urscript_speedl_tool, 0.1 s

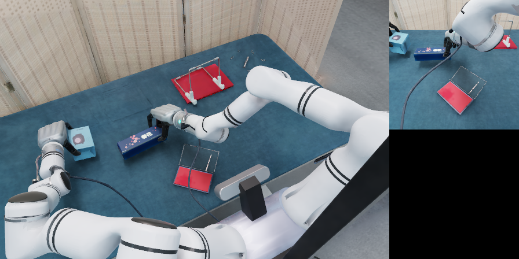R -133 871 644, -53 77 -37, -57 0 82, 49, tips -18 90 121, -35 134 138, -34 87 88, -48 86 75, -63 84 62. L -396 847 585, 43 85 29, -39 -11 91, 82, tips 12 84 129, 28 155 138, 35 91 91, 42 91 65, 60 93 55. Camera 940, 0 80 60, 100 -1 0

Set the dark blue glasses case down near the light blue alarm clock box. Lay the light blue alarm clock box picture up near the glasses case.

speedl(in_tool([0.039, 0.006, 0.077, 0.00, 0.00, 0.00]), a=5) # right
rq_move(182) # right
set_thumb([0.000, 0.000, 0.000]) # right
set_index([0.000, 0.000, 0.000]) # right
set_middle([0.000, 0.000, 0.000]) # right
set_ring([0.000, 0.000, 0.000]) # right
set_little([0.000, 0.000, 0.000]) # right
speedl(in_tool([0.032, 0.020, 0.006, 0.03, -0.24, -0.27]), a=5) # left
rq_move(107) # left
set_thumb([0.000, 0.000, 0.000]) # left
set_index([0.000, 0.000, 0.000]) # left
set_middle([0.000, 0.000, 0.000]) # left
set_ring([0.000, 0.000, 0.000]) # left
set_little([0.000, 0.000, 0.000]) # left
